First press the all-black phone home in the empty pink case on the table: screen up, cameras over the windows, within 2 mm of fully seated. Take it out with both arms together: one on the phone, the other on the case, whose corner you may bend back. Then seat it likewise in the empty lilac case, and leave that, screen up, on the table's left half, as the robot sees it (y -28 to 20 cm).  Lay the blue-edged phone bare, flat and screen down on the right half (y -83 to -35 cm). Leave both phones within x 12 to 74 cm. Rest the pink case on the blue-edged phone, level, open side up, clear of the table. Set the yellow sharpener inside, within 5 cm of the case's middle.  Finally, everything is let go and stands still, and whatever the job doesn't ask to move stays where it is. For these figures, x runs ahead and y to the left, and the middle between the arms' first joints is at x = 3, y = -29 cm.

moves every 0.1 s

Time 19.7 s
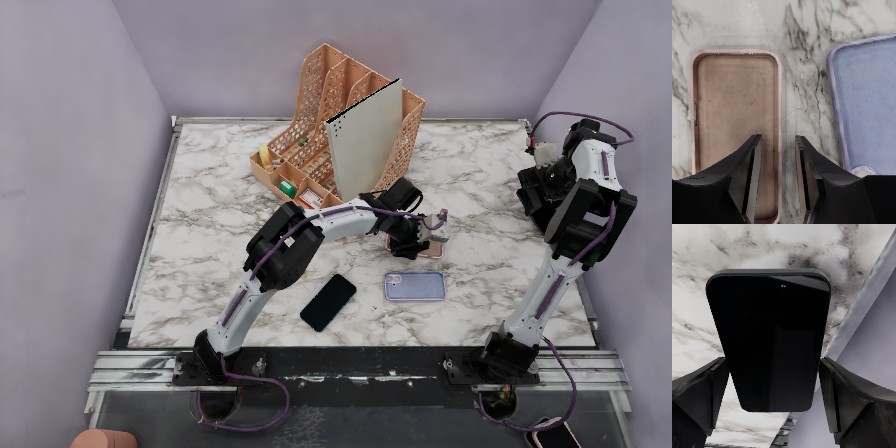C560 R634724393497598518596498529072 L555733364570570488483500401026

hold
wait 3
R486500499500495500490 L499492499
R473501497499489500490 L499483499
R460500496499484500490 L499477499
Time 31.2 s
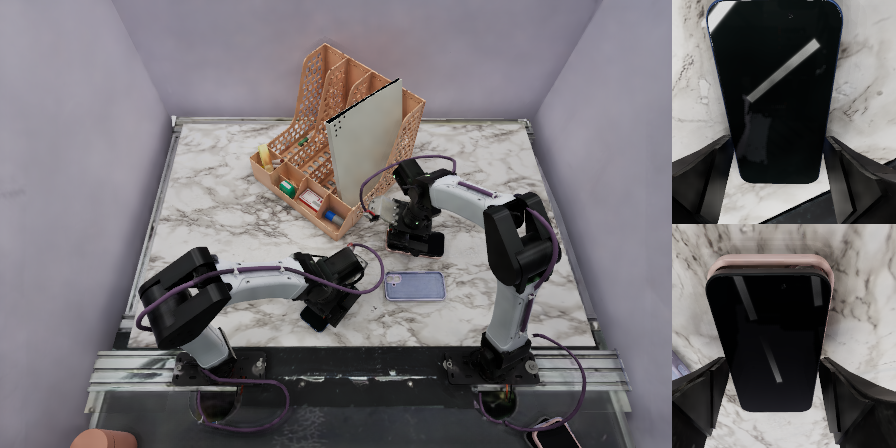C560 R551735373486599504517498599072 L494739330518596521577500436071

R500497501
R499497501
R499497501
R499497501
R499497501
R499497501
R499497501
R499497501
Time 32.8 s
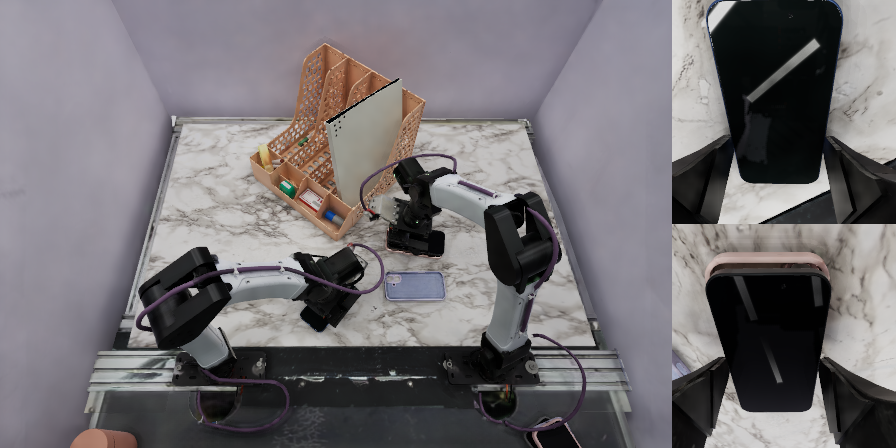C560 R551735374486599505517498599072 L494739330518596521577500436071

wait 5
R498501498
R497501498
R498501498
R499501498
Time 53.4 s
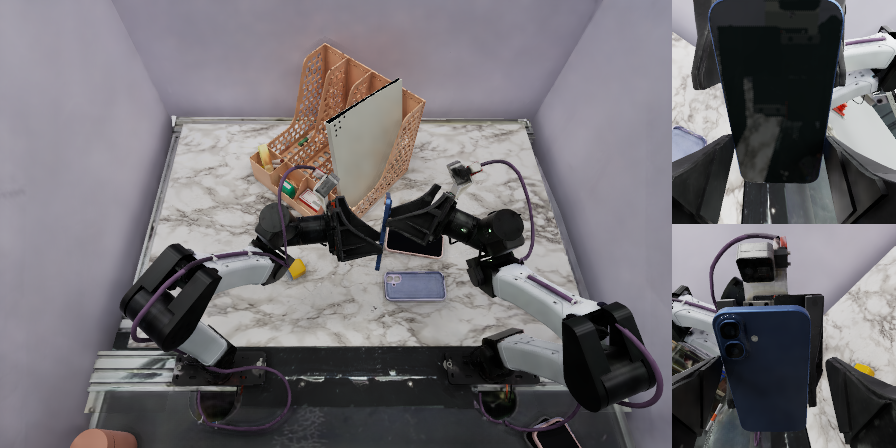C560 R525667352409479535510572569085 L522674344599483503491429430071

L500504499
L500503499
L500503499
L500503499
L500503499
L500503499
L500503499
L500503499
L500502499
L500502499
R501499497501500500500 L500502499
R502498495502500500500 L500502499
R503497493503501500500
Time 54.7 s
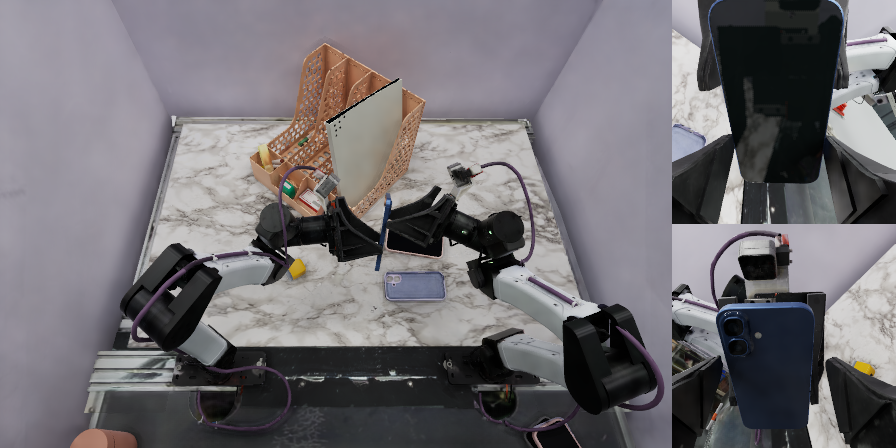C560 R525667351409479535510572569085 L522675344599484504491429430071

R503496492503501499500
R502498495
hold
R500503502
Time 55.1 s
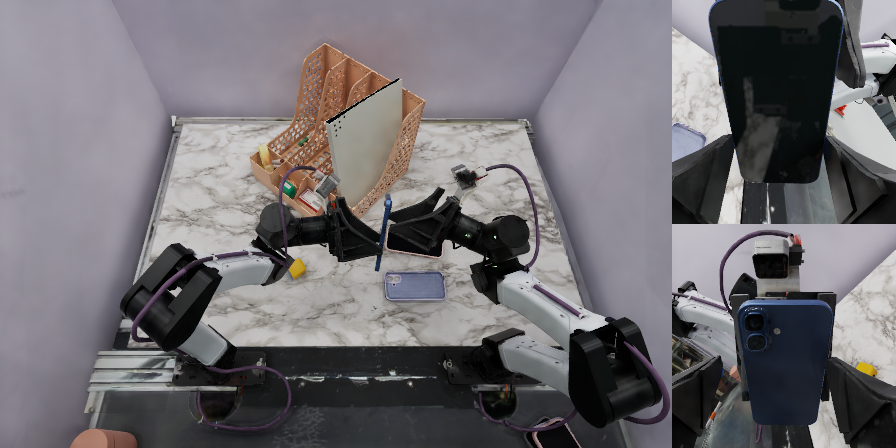C560 R526666349409478534510570571085 L522675344599484504491428431071

R500504503
R500503502
R500502502
R499502501
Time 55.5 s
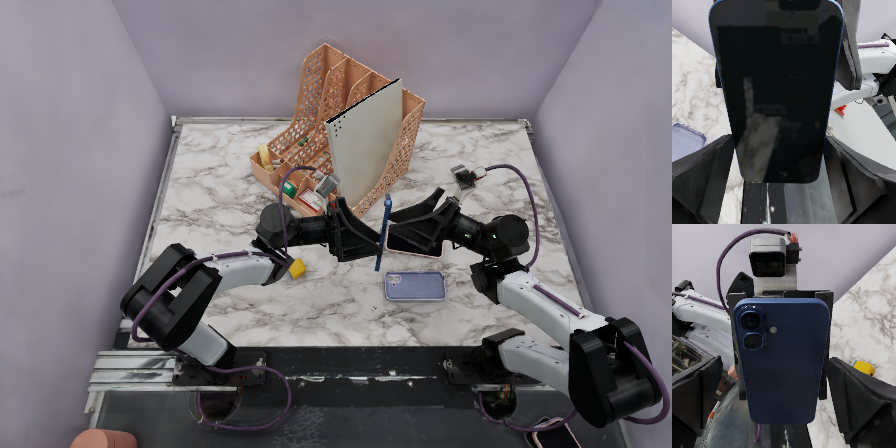C560 R526666349409479535510570571085 L522675344599484504491428431071

hold
hold
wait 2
R500502502499500501500
R500503502498501502500
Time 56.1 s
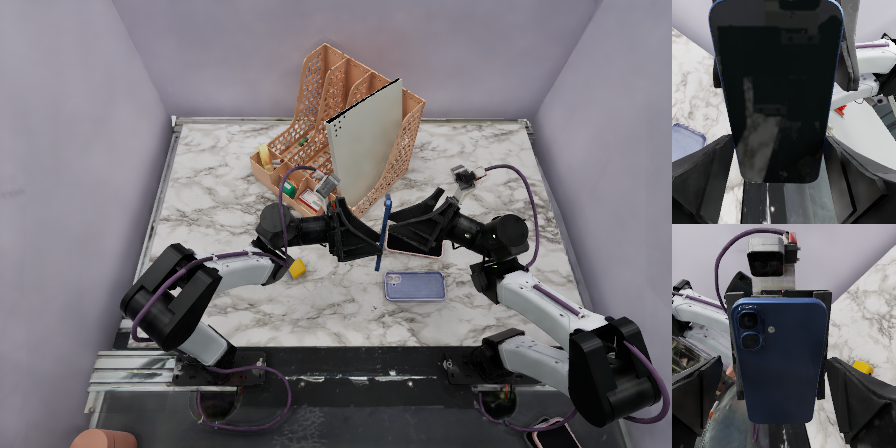C560 R526667350409479535511570570085 L522675344599484504491428431071

R500503501
hold
R501494499
R500493499
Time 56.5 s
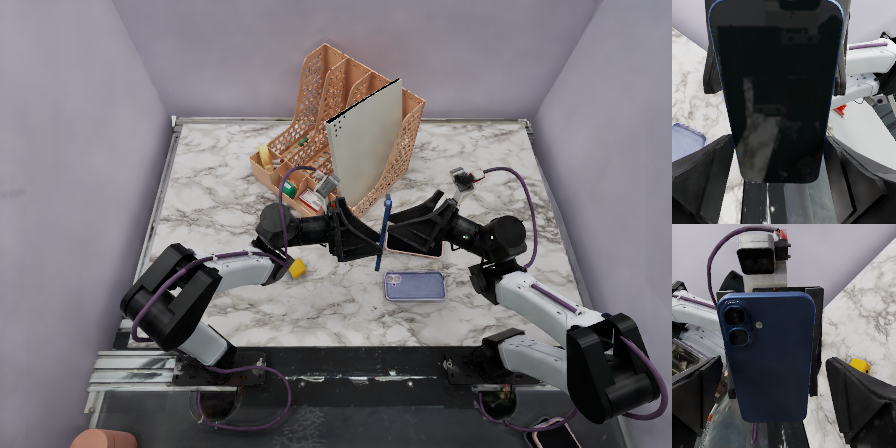C560 R526669350409480536512571569085 L522675344599484504491428431071

R500494498
R500495499
R500496499
R500498499
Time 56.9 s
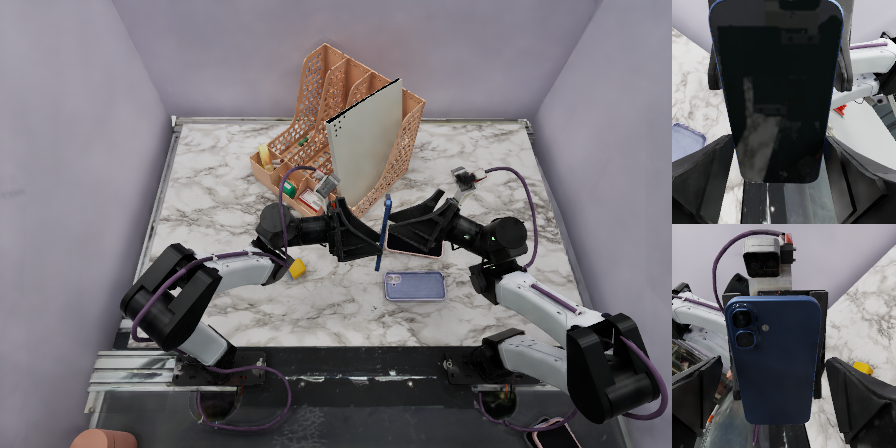C560 R526667350409478536511571570085 L522675344599484504491428431071

hold
hold
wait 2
R497500500
R494500500
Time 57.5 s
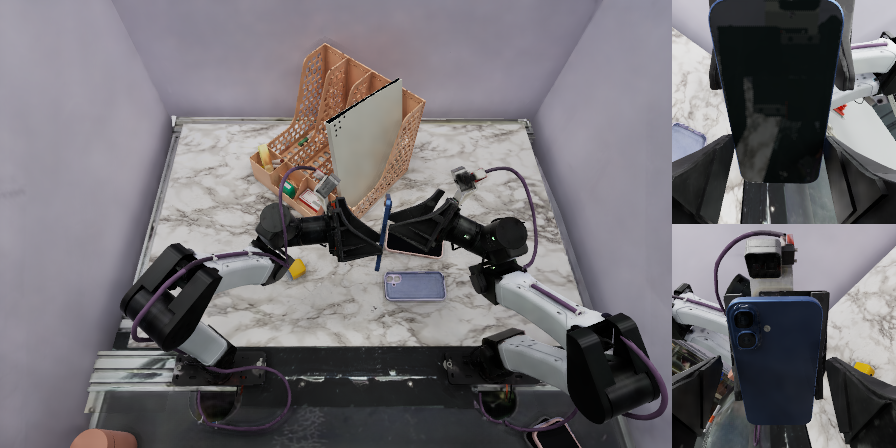C560 R526667350409478536510571570085 L522675344599484504491428431071

R493500500
R492500502
R492500504
R494499504
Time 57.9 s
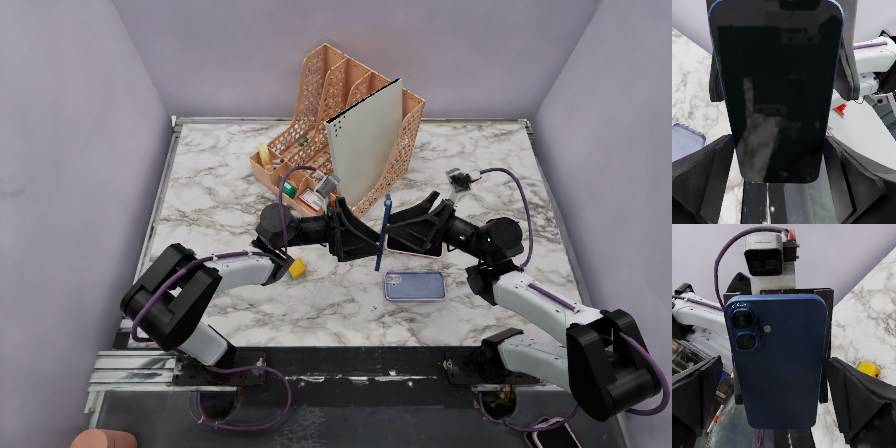C560 R523668349409478535509572569085 L522675344599484504491428431071

R496498504
R498497504
R499496504503500499500
R499497503503500498500
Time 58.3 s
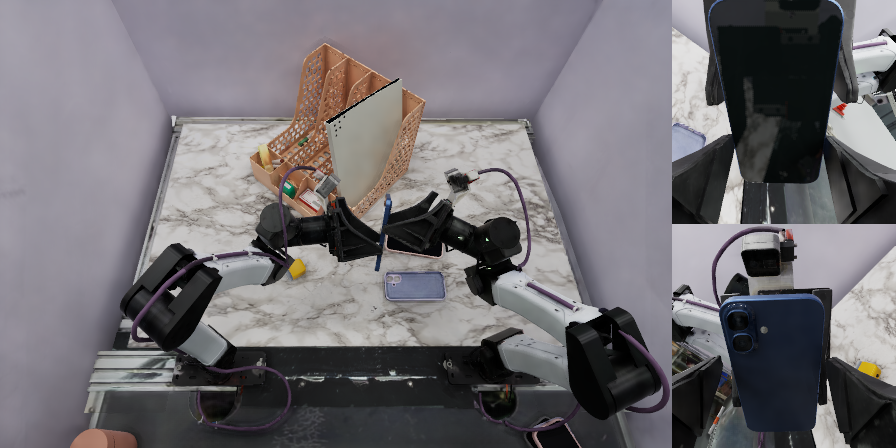C560 R523668350409478536509573568085 L522675344599484504491428431071

R499496503503500499500
R499495502503500499500
R499496501
R499498500
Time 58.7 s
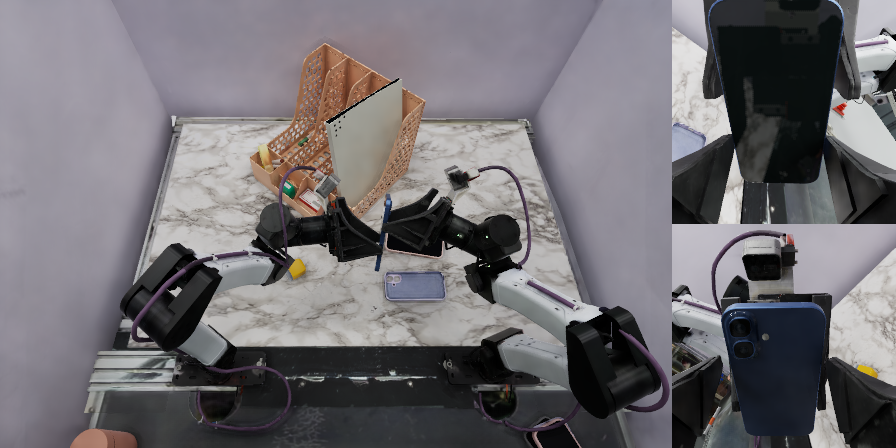C560 R523667350409478536510571570085 L522675344599484504491428431071

hold
hold
hold
hold
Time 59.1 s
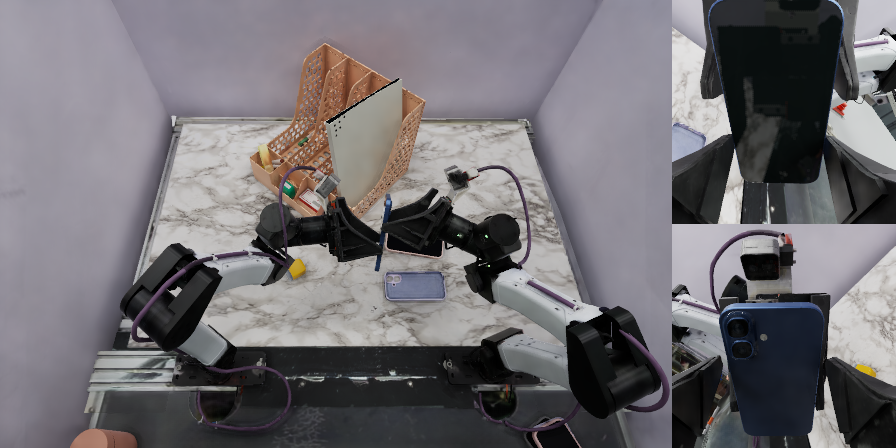C560 R523667351409478536511571569085 L522675344599484504491428431071

hold
R500499499500499500473
R500499499500499500473
R500499499500499500480
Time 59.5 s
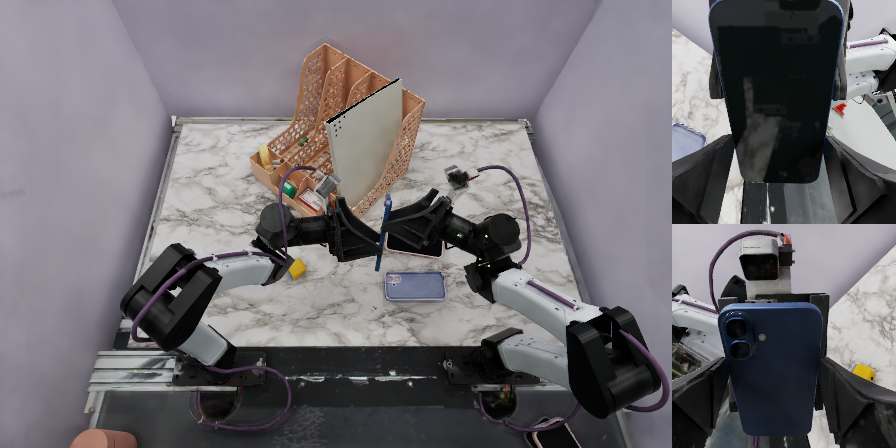C560 R523667351409479536511571569072 L522675344599484503491429431071

R500499499500499500487
R500499499500499500487
R500499499500499500487
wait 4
L500500500500500501514
L500500500500500501514
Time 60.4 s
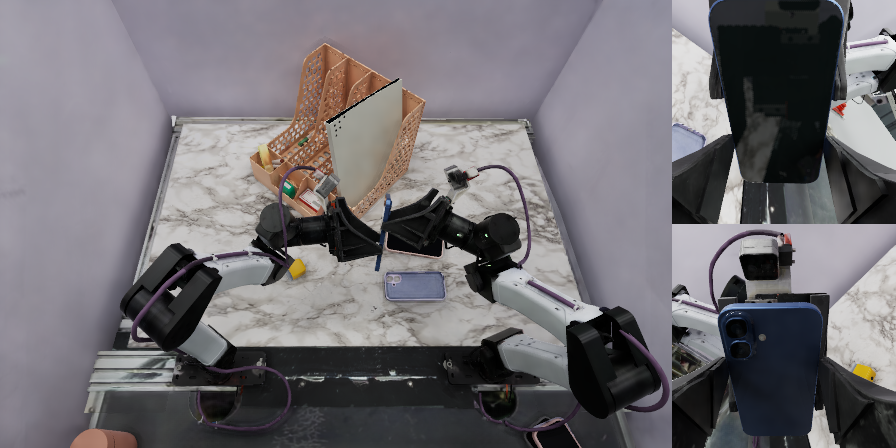C560 R523668350409479535511571570072 L522675344599484504491429431077

L500500500500500501513
R501498502
R501497503 L501503501
R501497503 L501503501
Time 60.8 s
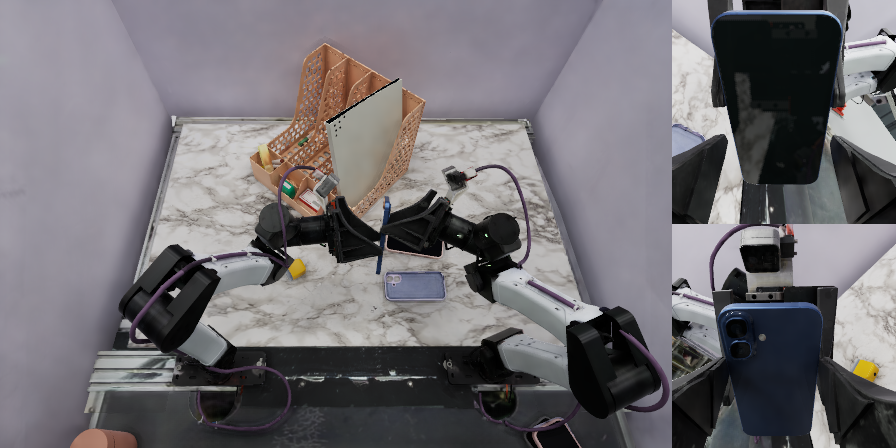C560 R522668349408480533510571570072 L522675344599484504491429431084

R501497503 L501502501
R501498503
R501498503
R505498502 L497499501
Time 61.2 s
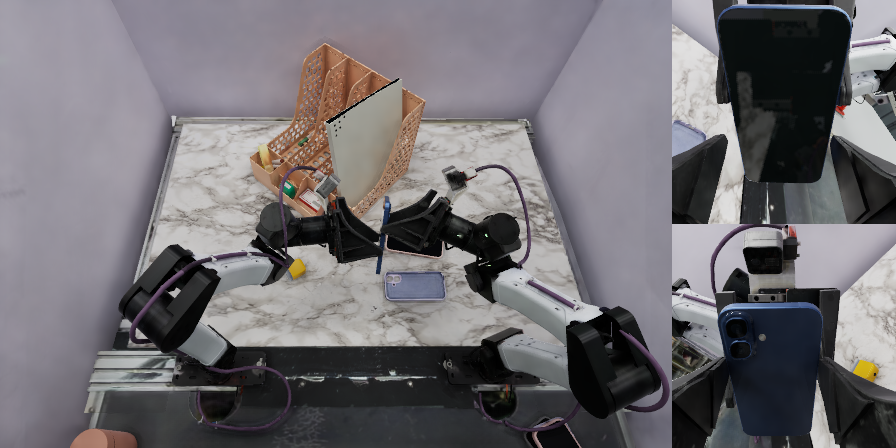C560 R522668350408480534510571570072 L522675344599485504492428431084

R509498501 L493499501
R518502508501503500490 L490504501502500502500
R527506513501504499490 L486510501503499504500
R529512519501503497490 L496520497505498508500
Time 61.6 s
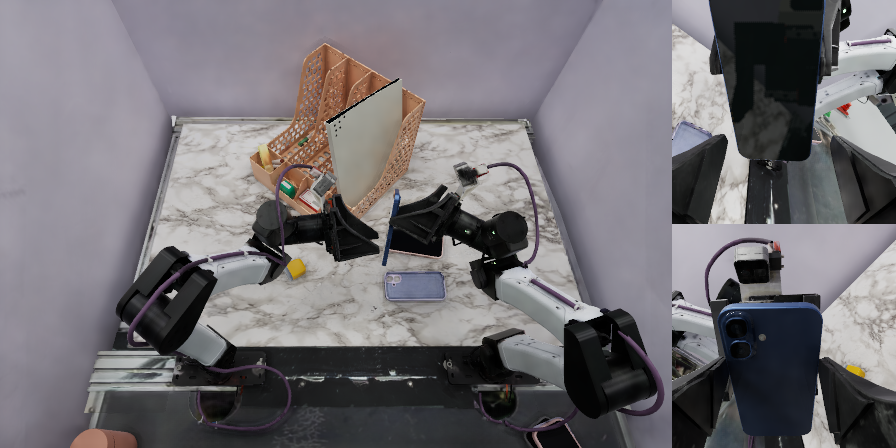C560 R528667355411479540514570570072 L520675345599486505494430429084

R526519523500502495490 L508531493506498511500
R522525526499501494490 L518540491506498514500
R514517517500499495490 L517537493504497513500
R518513515503501494490 L516536497505497514500
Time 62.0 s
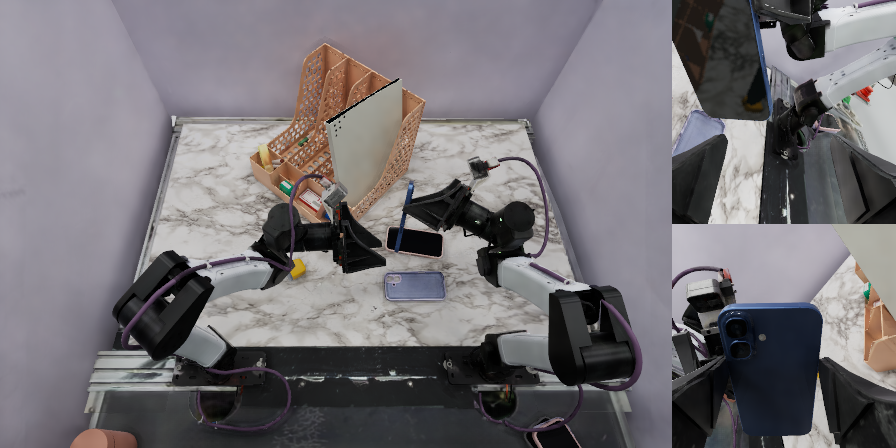C560 R536674364413484547521573565072 L524682342600496505501435424084

R521513514504503492490 L515534501506496514500
R528518519504506489490 L517532500507498515500
R523519517502505490490 L515524501507499512500
R524524515499505489490 L517525501507499513460
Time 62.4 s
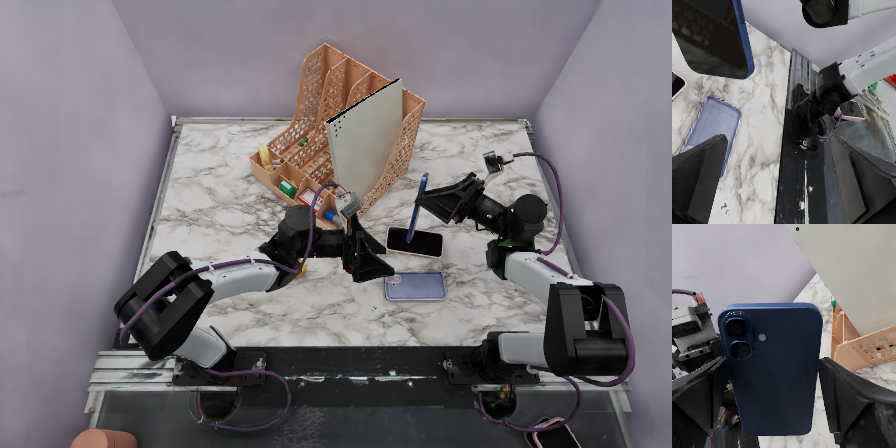C560 R545676371416488554532569565072 L528688341600507506509441420079

R526528513498505487490 L518530501508499514460
R531530514497506486490 L521534499508499516460
R536532514497508484490 L520534498510501517482
R536534510497507483490 L518533500510502518486
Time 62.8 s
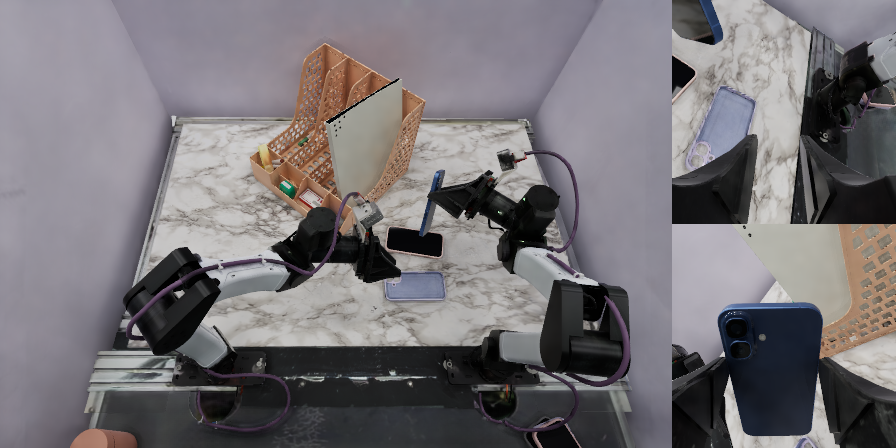C560 R555682377422498563547565560072 L534695339598520506516450415032

R534534506496506483490 L516530500511503517494
R535533502495505481490 L517531499511504518500
R535532498495504480490 L518534497512505519500
R528527495496502482490 L515531497510505517500
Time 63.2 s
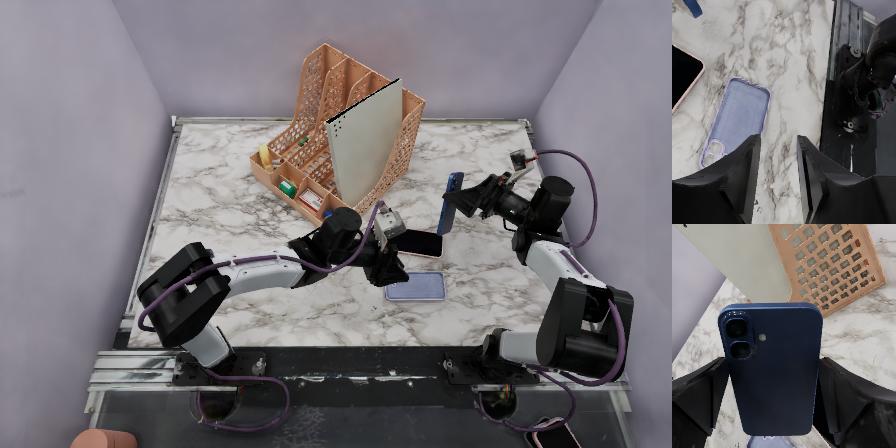C560 R568689382431514571563558551072 L540701338594534505518463409028

R529528492495503482490 L514531497511506517500
R530530490495503481490 L513532498511507518500
R525525490496502483490 L512527498510506515500
R527525489494502480490 L514529496511508517500
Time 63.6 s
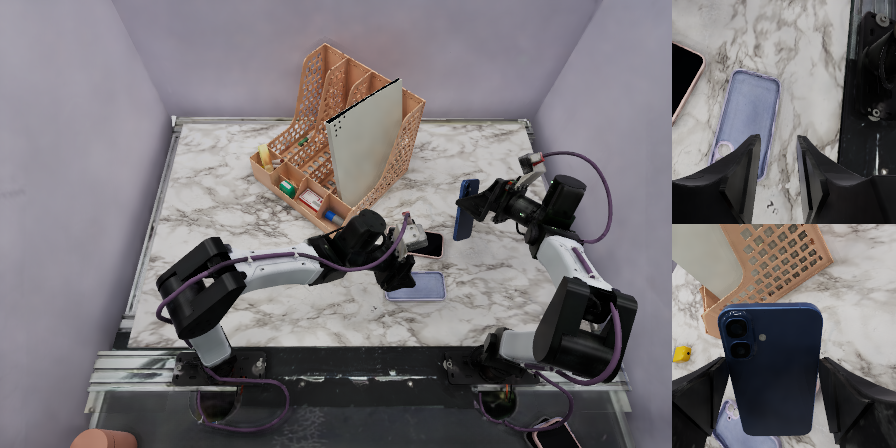C560 R578696382440528575576549543072 L545708337588546504517476404028

R526526487492500478490 L513531495512510518500
R530529485490500475490 L517533495513512520500
R532533483489500474490 L517535495514513521500
R529539479486498475490 L512538495512512520500
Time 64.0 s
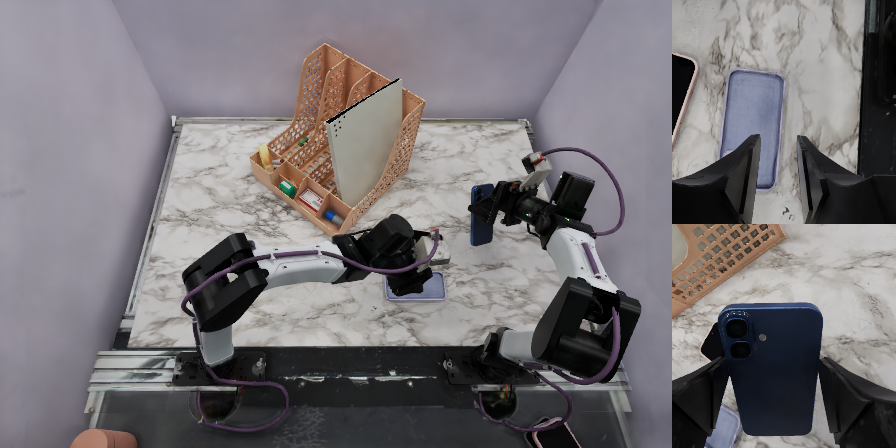C560 R588701381453546575588531536072 L551714336580560502509491401028

R525541477483496476490 L508540495511510518500
R521539476482494476490 L502540497507507513500
R519536476482493476490 L500539498504504508500
R514535475482492477490 L500528499501502504500
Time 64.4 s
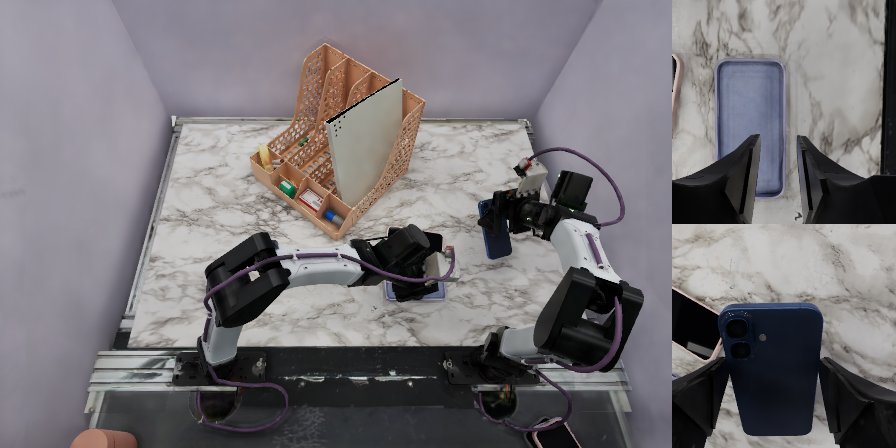C560 R596711377466567567593515533072 L552723335572569501502500400028

R510535474481491477490 L501518499
R503535474479488480490 L502512498
R501534475478486481490 L502510498
R499533475477485483490 L502511498
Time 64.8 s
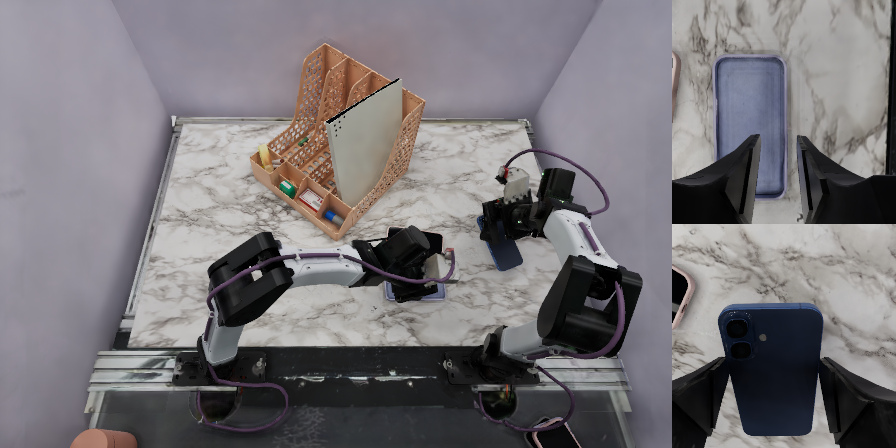C560 R599720373478583551592501538072 L552724335572570501502500400028

R497532474477484483490 L502511498
R496524477482487489490 L501510498
R496522478485489492490 L500509497
R497519481487492494490 L500505497
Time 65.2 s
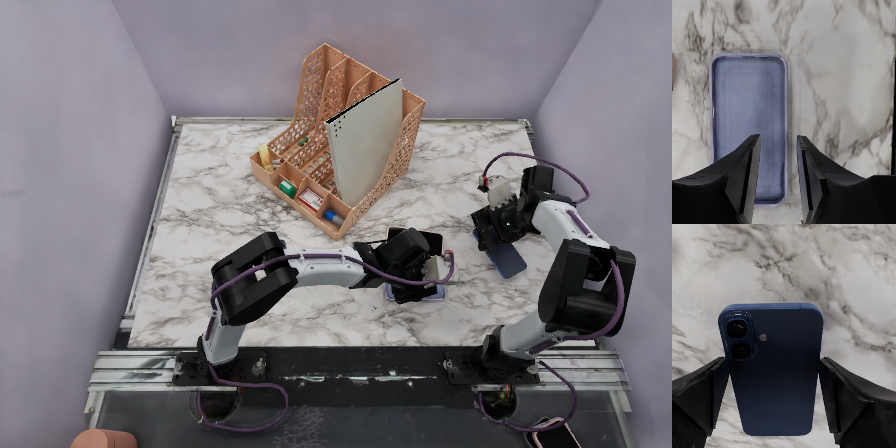C560 R599726370485592537588495547072 L552727335571570501502500400028

R496519482488492495490 L501501498
R493517484490493497490 L501499498
R494515485492494499490
R494514486493495501490
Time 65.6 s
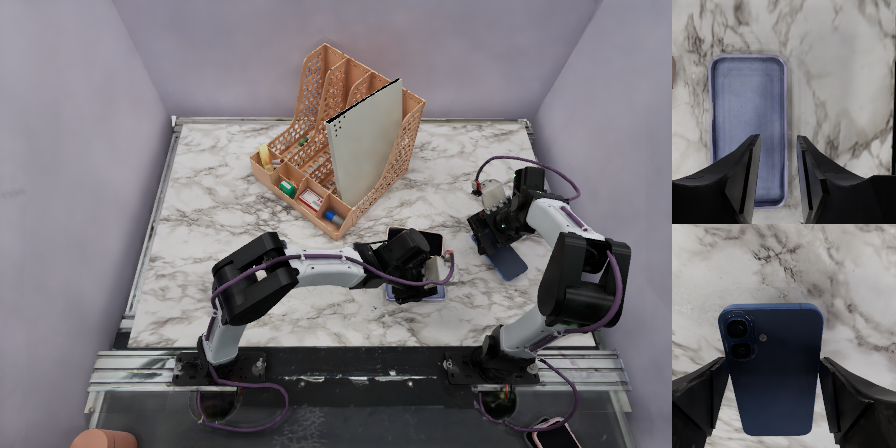C560 R599729369489594532587493549072 L553727335572570501502500400028

R494516486494496502490
R493518486494496502490
R493518486495496502490
R492519484494496502490
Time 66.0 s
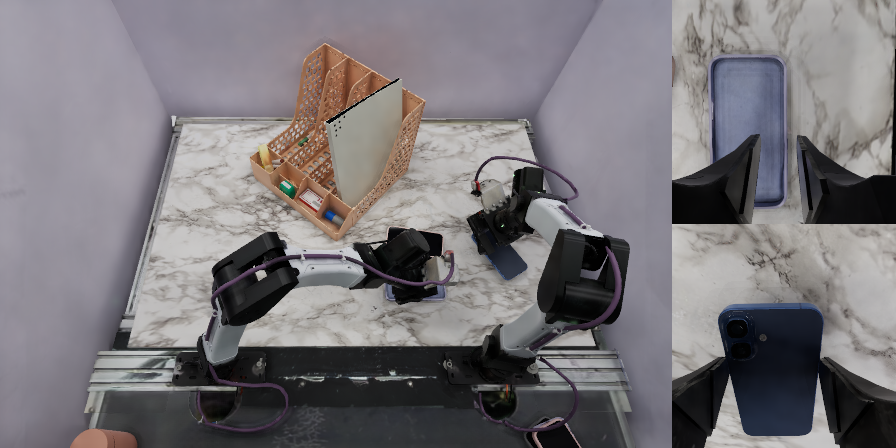C560 R600731370490594533587492549072 L553727335572569501501500400028

R491518482493496503490
R491515482493496503490
R491513482493496503490
R491512481493496503490
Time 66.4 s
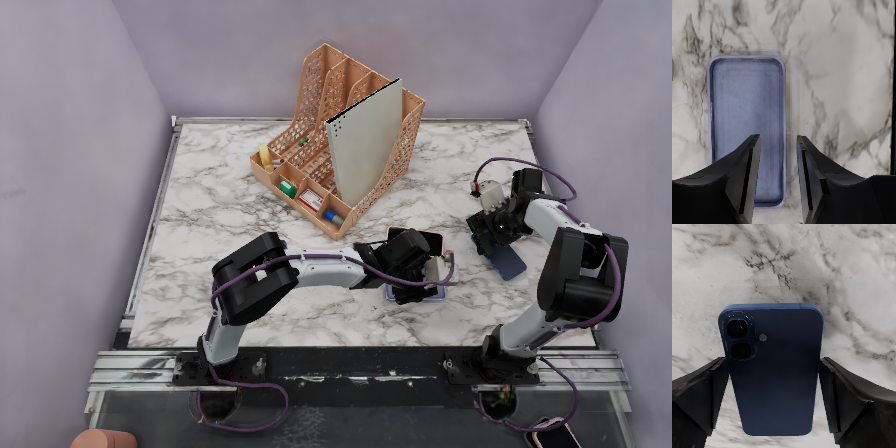C560 R600732370490594533587492549072 L553727335572569501501500400028

R491512481493496503490
R491511482494496503490
R492508487495497503490
R494504492497498503490
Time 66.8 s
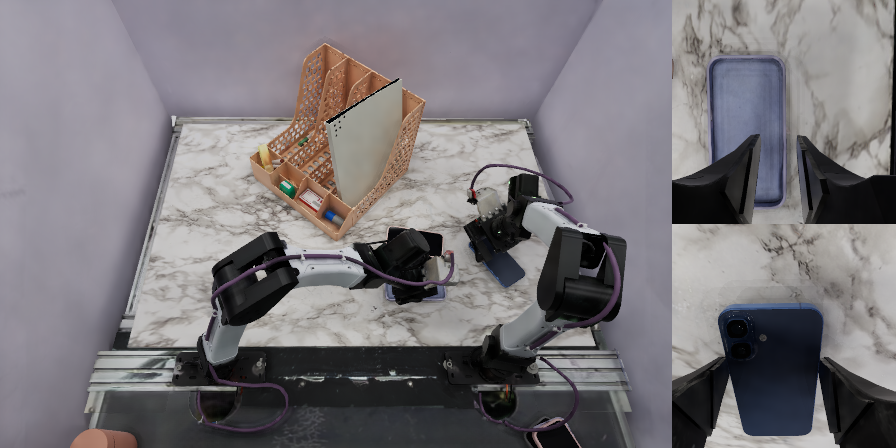C560 R599735366488595528585495552072 L553727335572569501501500400028

R496501496498499502490
R497500498
hold
hold
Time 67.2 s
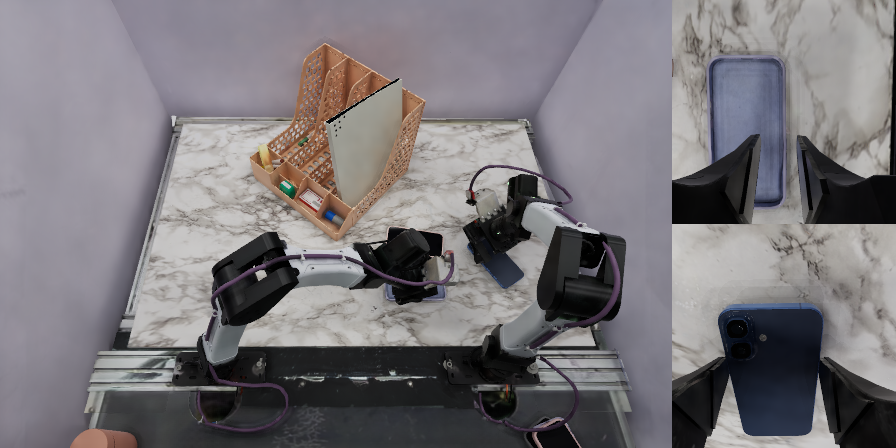C560 R598735366486595527585497553072 L553727335572569501501500400028

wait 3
R500502501 L500505498
R500504501 L502510497
R500507501 L502514497
R500508501 L504514499
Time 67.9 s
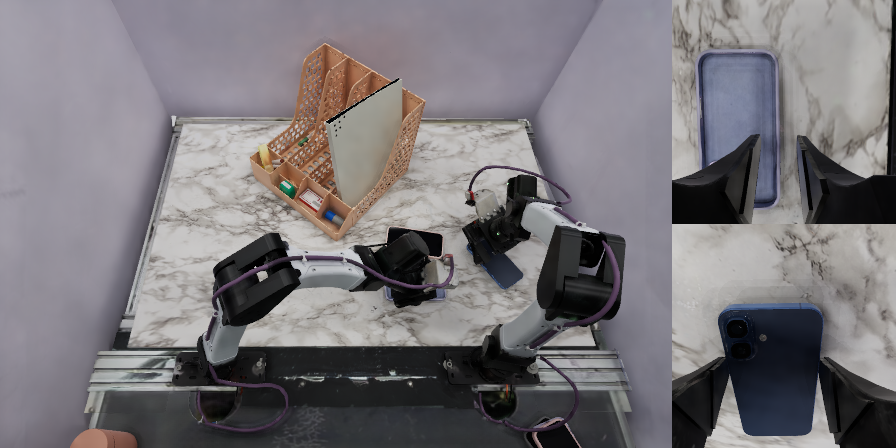C560 R598736365486596526585498553072 L552730333571571499501499400028

R500507501 L505511501
R501506503 L506508503502499498500
R501506503501500499490 L507506504503499497500
R501506503 L507506505503499497500
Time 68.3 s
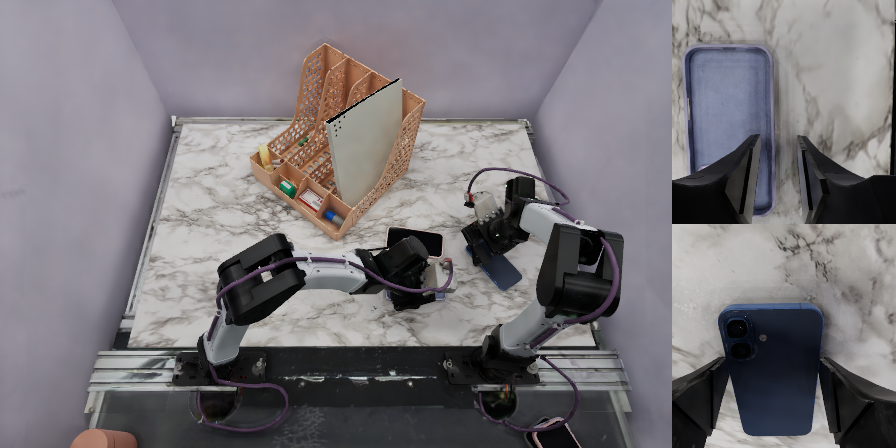C560 R597738365486596525585498553072 L552732332570571499500498400028

R501505503 L506508505502499497500
R501503503 L505510506502499498500
R501502503 L505508506502499498500
R501501502501500499514 L505505506502499498500
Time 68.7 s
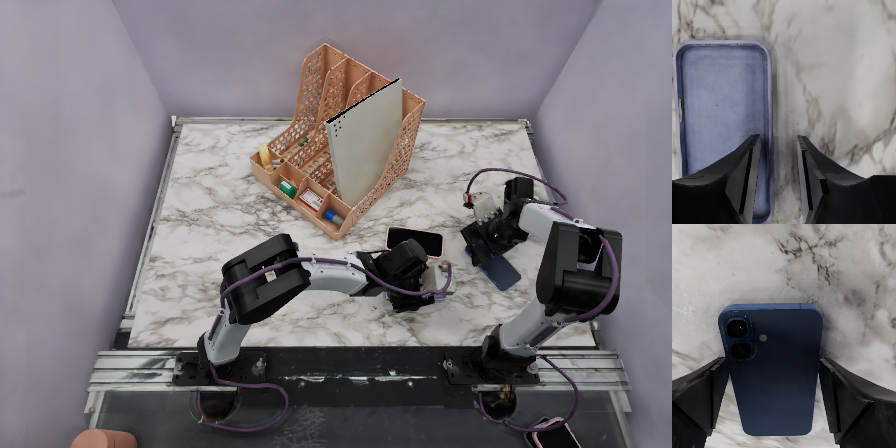C560 R597738365486596525584499553072 L552735332570571499500498400028

R501501502501500499514 L505502506503499498500
R502501502501501499513 L505500506503499497500
R502501501 L505500506502499498500
R501501500 L504501505502499498500
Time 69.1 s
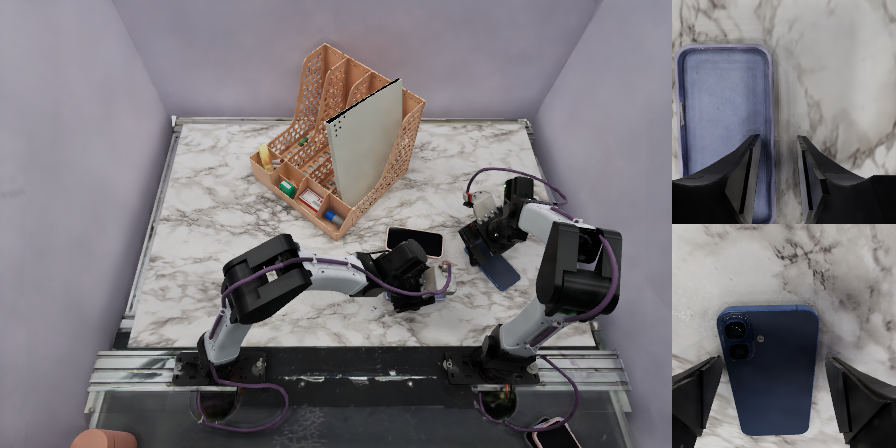C560 R597738366486595526584497554084 L553736332571570499500499400028

R501502498 L503501505
R501501498 L502499504
R501501498 L501499503
R501501498 L500499502
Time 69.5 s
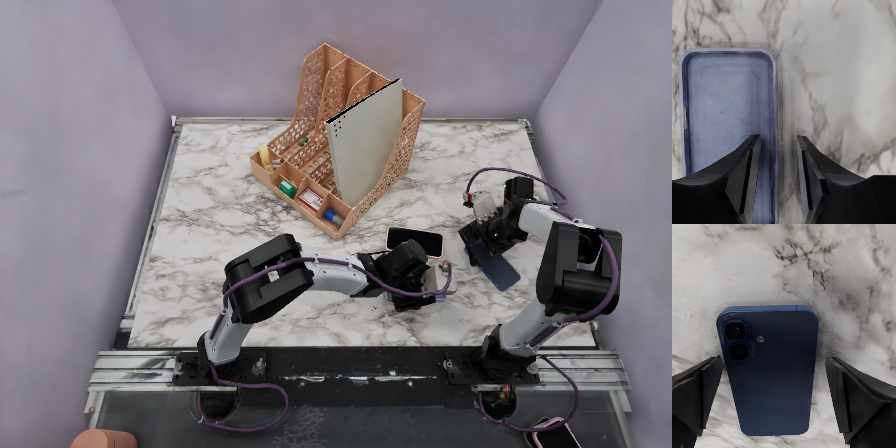C560 R597738366486595527584497554084 L553736333572569501501500400028

R501501498
R501501498
R501501498
R500501498
R500501498
R500501498
R500501498 L500500500500500500472
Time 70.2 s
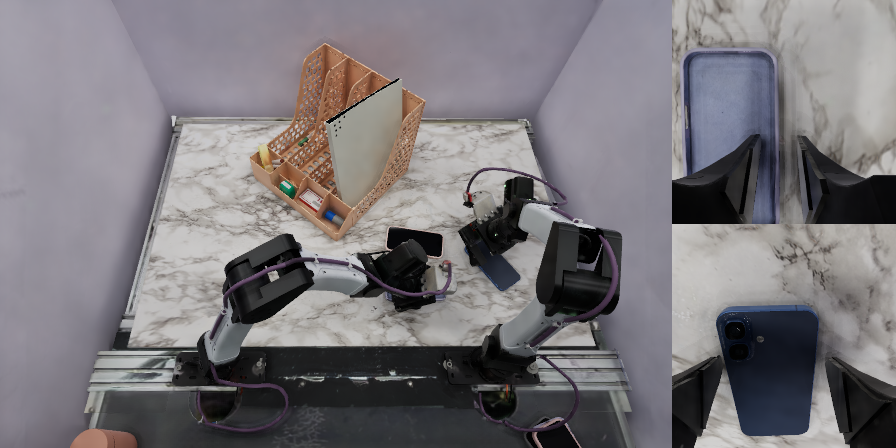C560 R597738366486595527584497553084 L553736333572569501501500400023

R500501498 L500500500500500500472
R500501498 L499500500500500500482
R500501498
R500501498
R500501498
R500501498
R500501498
R500501498
R500501498
R500501498
R500501498
R500501498
R500501498
R500495498 L500490500
R500489498 L499480499
R500483497 L499470499
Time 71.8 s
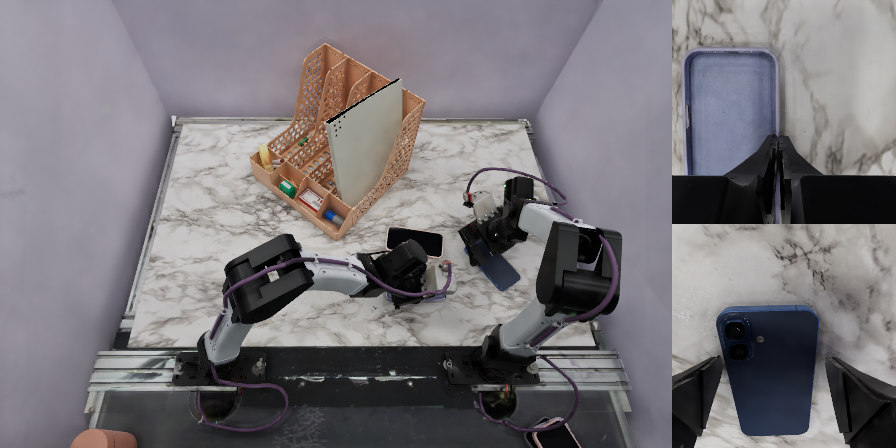C560 R597738366486596526585497553084 L553736333572570501501500400001

R499476498 L499460499
R499470500 L502453499
R499465504 L506449499501500497500
R496466508504498502500 L507462485501499497500
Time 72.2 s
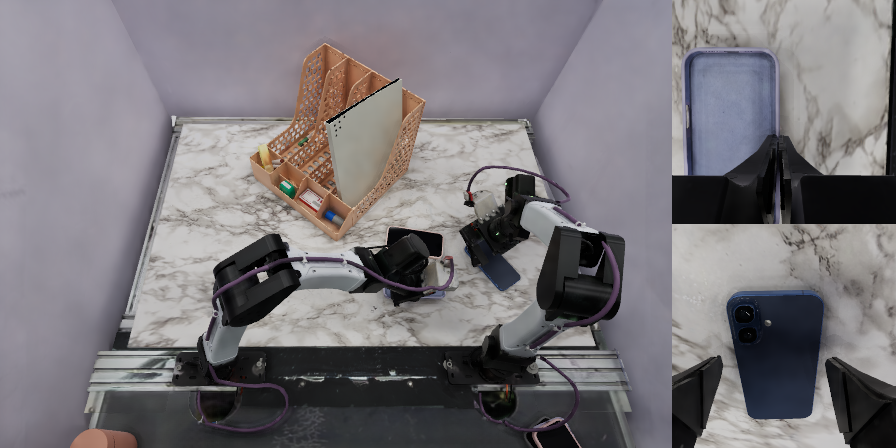C560 R597734365487596524584498554084 L552728333571571500501499400001

R492470507505496504500 L505479471501498498500
R490475505504496504500 L504491466501497498500
R482479506506492508500 L497501462500495499500
R476480509508488511500 L493503467501493498500
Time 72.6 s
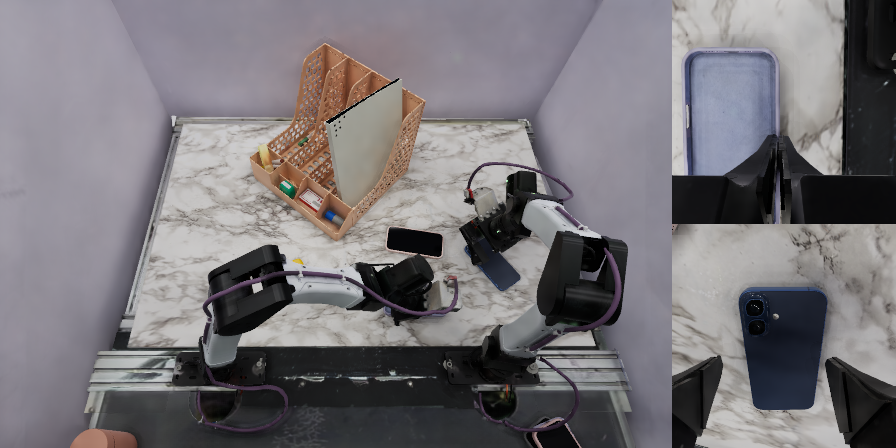C560 R595731364484596524583500555084 L550730320568574499500498400001

R472481512510486513500 L494498472501491495500
R470482512511485514500 L488488491502491493500
R469483511511484515500 L483480510502490492500
R469484510511484515500 L476476526503489492500
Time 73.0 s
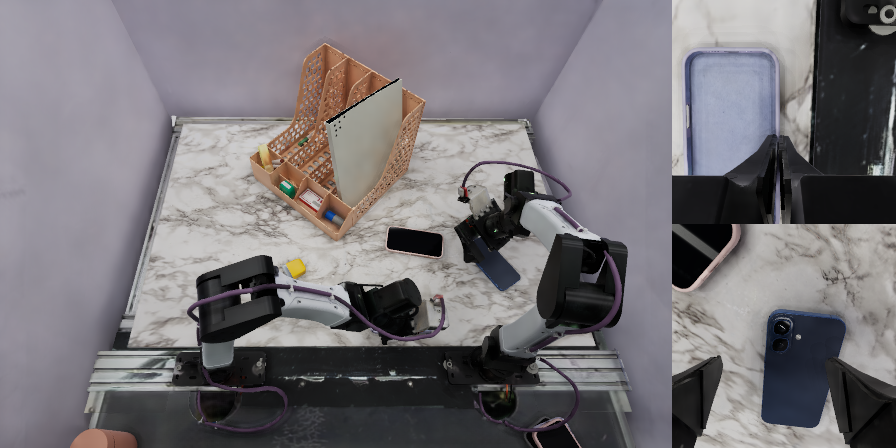C560 R588730366471592527577505564084 L542734314567575502505498400001

R474486508510486512500 L484476528503491492500
R474487508510486512500 L481479527503492494500
R473486508511486513500 L478483525502493495500
R470485509512485514500 L469485526502493496500
